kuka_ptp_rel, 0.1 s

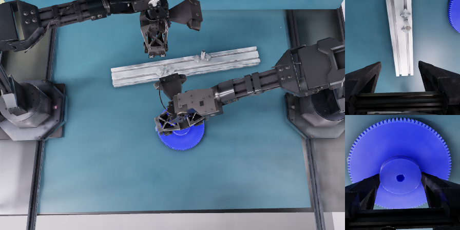R joints 8 29 -1 1 63 79, -57 -15 27, 1 -2 -100, 30 -95 2, 60. L joints 17 15 -10 1 85 13, 140 60 189, 0 1 -100, -99 -11 0, 54. Camera -296 15 954, 28 0 -96, 0 -100 0

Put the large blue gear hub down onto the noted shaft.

R: PTP_REL {A1 0.00, A2 -0.87, A3 -0.39, A4 -0.04, A5 1.13, A6 0.02}
R: GRIP(19.7)
L: PTP_REL {A1 -0.15, A2 -0.06, A3 -0.28, A4 -0.21, A5 0.41, A6 -0.17}
L: GRIP(55.5)
